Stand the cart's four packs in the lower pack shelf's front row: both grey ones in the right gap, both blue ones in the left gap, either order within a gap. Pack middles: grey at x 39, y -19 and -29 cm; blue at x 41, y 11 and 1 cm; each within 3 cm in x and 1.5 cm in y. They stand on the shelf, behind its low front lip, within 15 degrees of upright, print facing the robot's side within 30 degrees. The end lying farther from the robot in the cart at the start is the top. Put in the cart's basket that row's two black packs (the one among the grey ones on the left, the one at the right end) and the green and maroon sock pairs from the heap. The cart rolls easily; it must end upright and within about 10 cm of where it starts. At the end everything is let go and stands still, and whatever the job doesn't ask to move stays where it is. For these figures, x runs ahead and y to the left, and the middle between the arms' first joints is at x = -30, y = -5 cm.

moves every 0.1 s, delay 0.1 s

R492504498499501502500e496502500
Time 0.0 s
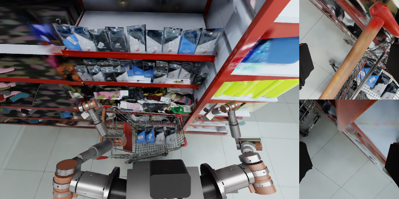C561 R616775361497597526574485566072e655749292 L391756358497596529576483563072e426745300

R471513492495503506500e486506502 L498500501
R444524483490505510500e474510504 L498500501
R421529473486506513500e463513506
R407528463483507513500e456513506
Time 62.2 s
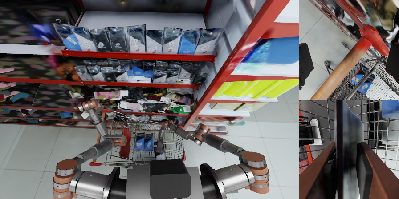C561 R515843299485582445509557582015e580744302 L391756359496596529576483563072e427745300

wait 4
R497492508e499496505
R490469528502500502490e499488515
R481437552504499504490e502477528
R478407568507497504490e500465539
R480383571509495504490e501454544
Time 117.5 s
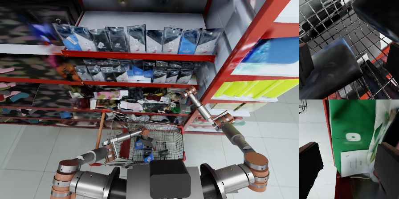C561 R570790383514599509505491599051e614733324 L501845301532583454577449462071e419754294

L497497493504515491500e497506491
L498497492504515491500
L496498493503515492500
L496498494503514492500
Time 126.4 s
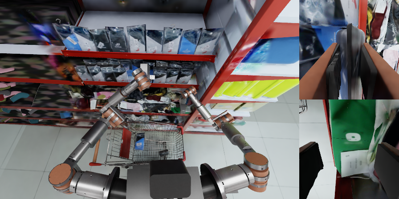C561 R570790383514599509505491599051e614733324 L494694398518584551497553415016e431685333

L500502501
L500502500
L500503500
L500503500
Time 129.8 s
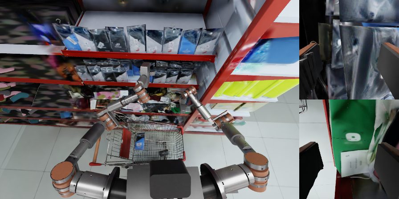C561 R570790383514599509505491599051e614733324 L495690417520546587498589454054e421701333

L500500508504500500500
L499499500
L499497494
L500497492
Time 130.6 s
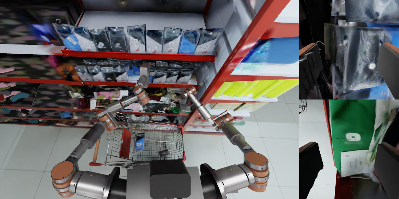C561 R570790383514599509505491599051e614733324 L494688415520543588498590456054e420703332

L500498495
L500498495e504503498
L500498496
L501499496
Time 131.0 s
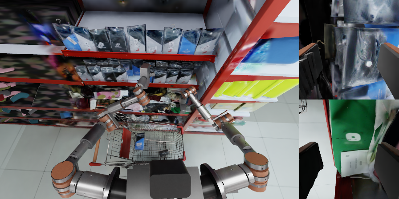C561 R570790383514599509505491599051e614733324 L494687413520543588499590456054e421704332

L500499497
L500499497499500500500
L500499497
L500499498
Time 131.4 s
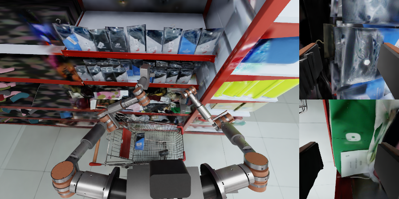C561 R570790383514599509505491599051e614733324 L494687412520544588499589455054e422704332

L500499498
L500499498
L500499498
L500499497
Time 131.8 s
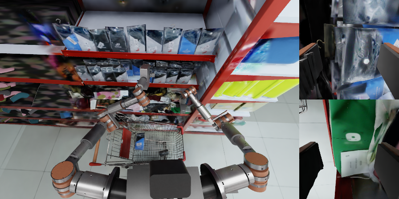C561 R570790383514599509505491599051e614733324 L494687411520544588499589455054e422704332

L500499497
L500499498
L500499498
L500499498
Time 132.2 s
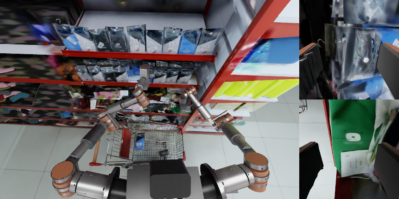C561 R570790383514599509505491599051e614733324 L494686410520544588499589455054e422704332

L500499498
L501499498499500500500
hold
hold
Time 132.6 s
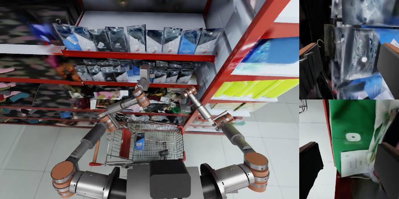C561 R570790383514599509505491599051e614733324 L494686409520545587499589455054e422704332

hold
hold
L500512496498500500500e499505498
L501547483491498498500e498521493
L501588463482495497500e498540485
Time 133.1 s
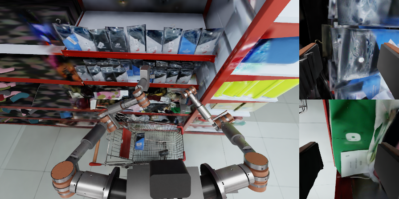C561 R570790383514599509505491599051e614733324 L494694406519549585501586450054e422710329

L499618442475492497500e497554475
L495631422472490497500e496563466
L490629406471489498500e493565459
L486615398472489499500e492560455
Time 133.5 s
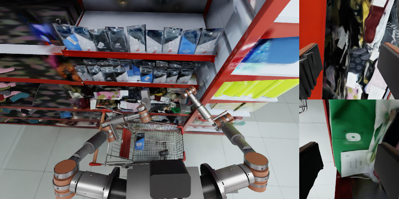C561 R570790383514599509505491599051e614733324 L493746375512577562516560422054e421730317

L483592403475489500500e493550455
L484566420481492501500e494537462
L490537449489495501500e496522476
L497514480496498501500e500508491
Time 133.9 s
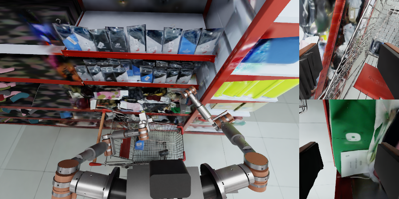C561 R570790383514599509505491599051e614733324 L488775342506592539527537411054e419747304

L500502496
hold
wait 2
L500503501499499500500e499500500
L501510501499495499500e499502498
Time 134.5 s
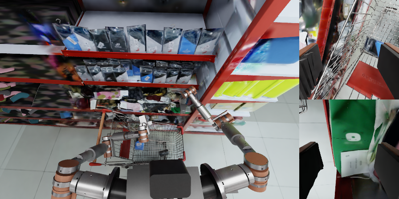C561 R570790383514599509505491599051e614733324 L488776341505592539528536411054e419749301

L501520502498490498500e499504495
L500530502497486498500e498506493
L499539501496483497500e498507492
L498547500495480497500e497508490
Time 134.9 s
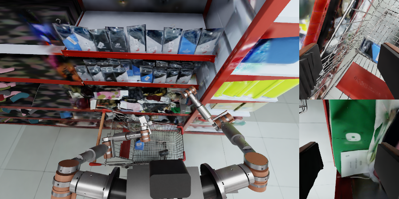C561 R570790383514599509505491599051e614733324 L489787342502593536547531417054e419750299

L494554499495477498500e498508489
L491558497496475498500e498509487
L488561494496474498500e497510486
L484563491496474498500e497509486
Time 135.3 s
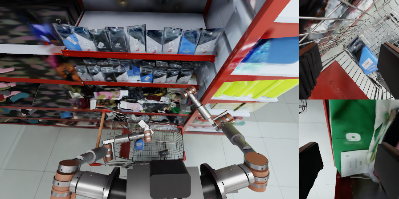C561 R570790383514599509505491599051e614733324 L485811341494595529575524439054e418754294

L481563489497474499500e497509486
L478560487498475500500e498508486
L477556485498477500500e497508487
L476551484498479500500e497507488
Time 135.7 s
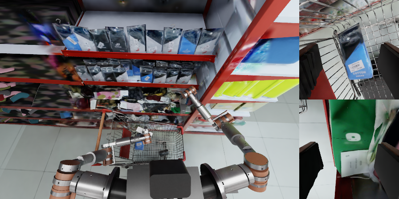C561 R570790383514599509505491599051e614733324 L478834337487596523592521467054e417757289

L477543485499481500500e498506490
L480534487499485501500e499504492
L485525489499490501500e500503494
L491515493500494500500e500502496
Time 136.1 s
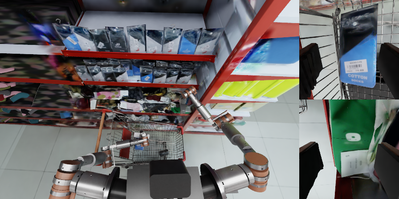C561 R570790383514599509505491599051e614733324 L470851331481597518597520491054e416759286

L497506497e500501498
hold
hold
hold
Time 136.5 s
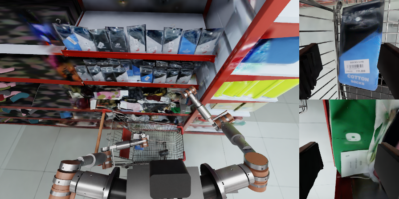C561 R570790383514599509505491599051e614733324 L469853330481597517598520494054e416759285

hold
L500505499498500499460
L501510497496500497460
L501512495496500497465e503505488
L501512496496500497481e505505486
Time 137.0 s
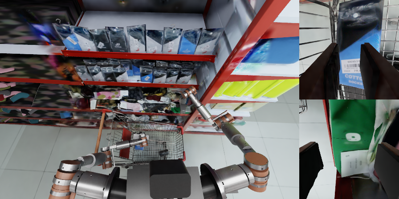C561 R570790383514599509505491599051e614733324 L469857330484598514598517494001e416760284

L501513494495499496500
L501512495496500496500
L501512496496500496500
L501512496496500497500
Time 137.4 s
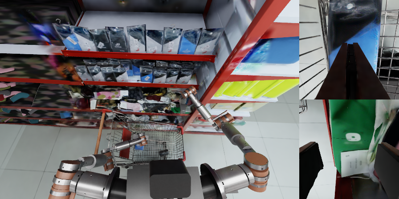C561 R570790383514599509505491599051e614733324 L470862327490599507599510493000e417761281

L500511496496500497500
L501512496496500496500
L501512496496500496500
L501512496496500497500
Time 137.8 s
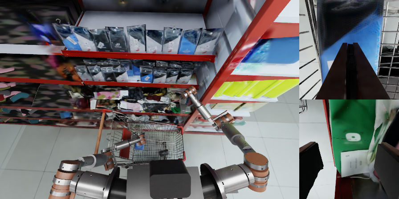C561 R570790383514599509505491599051e614733324 L470867325496600501600504492000e417760282

L501512496496500497500
L501511496496500496500
L501511498497500498500
L501511500
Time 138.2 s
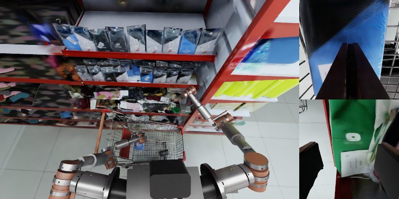C561 R570790383514599509505491599051e614733324 L470873323500600496600500492000e419759284

L505505498499499500500
L506501495497498500500
L507500493496497500500
L507499491497497500500
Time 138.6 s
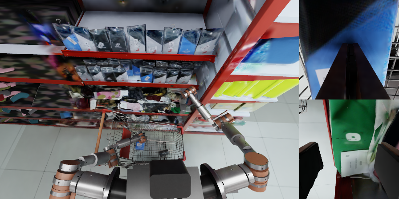C561 R570790383514599509505491599051e614733324 L472874323500600493600500495000e423757286

L507499490497497500500
L506500489496498500500e504497504
L506500488496498500500e503497504
L505500488497498500500
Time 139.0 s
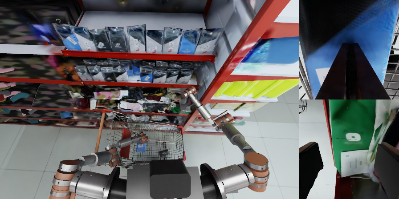C561 R570790383514599509505491599051e614733324 L475873319501599488600499499000e426756286

L505500487497498500500
L505500486496498500500
L505500486496498500500
L504500485496498500500
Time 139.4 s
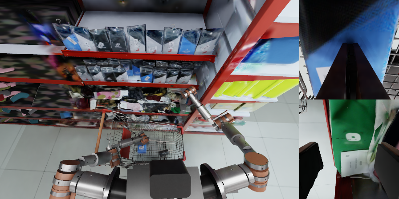C561 R570790383514599509505491599051e614733324 L477873314501599484600499502000e427756286

L504500484496498500500
L504500485497498500500
L502501490
L502501489498499500500
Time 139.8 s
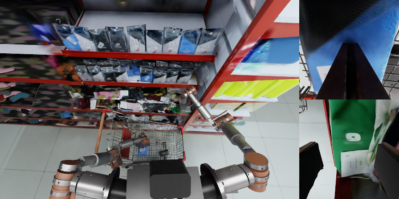C561 R570790383514599509505491599051e614733324 L479873309501598480600499505000e428757284

L502500486497499500500
L501500490e498500502
L502501489497499499500e498500502
L500500500500500500500
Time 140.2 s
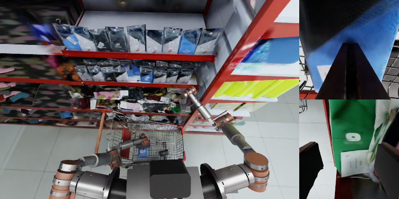C561 R570790383514599509505491599051e614733324 L480872304503597476600499507000e427757284

L500500500500500500500
L500502500
L499501503
L499499502
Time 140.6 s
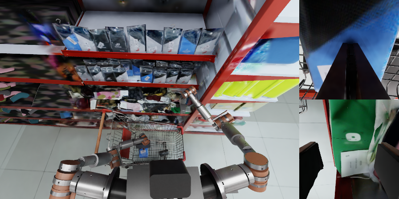C561 R570790383514599509505491599051e614733324 L480872305503597475600499506000e427757284

L499498500
L499498499
hold
hold
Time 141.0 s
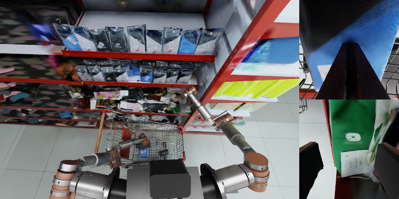C561 R570790383514599509505491599051e614733324 L480872305503597475600498506000e426757284

hold
hold
L499501501504502500500
L499503503508503501500
L498503496504501501500
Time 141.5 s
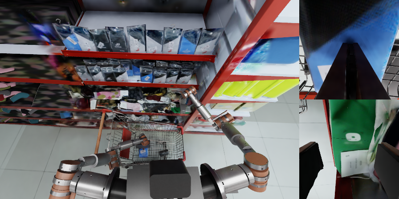C561 R570790383514599509505491599051e614733324 L480872305502598481600499504000e425758283

L499501491498499500500
L499500489496499500500
L500499488496499500500
L500500486497499500500
